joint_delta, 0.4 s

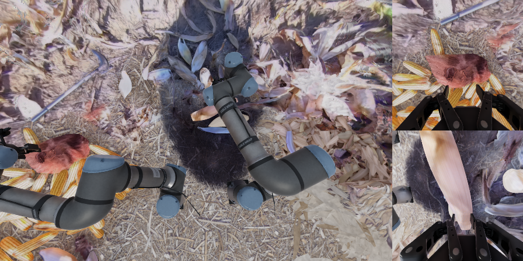R joints -71 -107 -88 -93 87 -73, 537 -177 173, -27 -15 -95, 96 2 -28, 43. L joints -16 -121 -63 -86 90 54, 317 860 224, 0 0 -100, 34 -94 0, 74. Camera 214 93 1144, 17 -6 -98, -8 -100 4

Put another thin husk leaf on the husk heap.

R347608418539485613461 L500500500500500500501
